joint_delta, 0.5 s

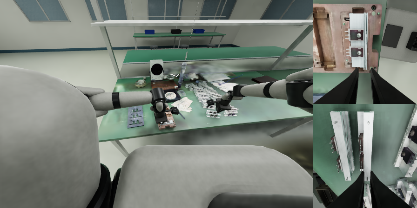R joints -68 43 -94 -47 15 2 -51, 501 -430 35, 0 -8 -100, 99 -15 1, 9. L joints -52 36 -73 -121 33 75 -19, 376 24 75, 3 -13 -99, -98 -18 0, 19. Torso joints 572. Base. Camera 62 59 567, 70 0 -72, 0 -100 0

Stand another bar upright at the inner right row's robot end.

R503496504508497497500513 L500499500502500498500501 B500500500
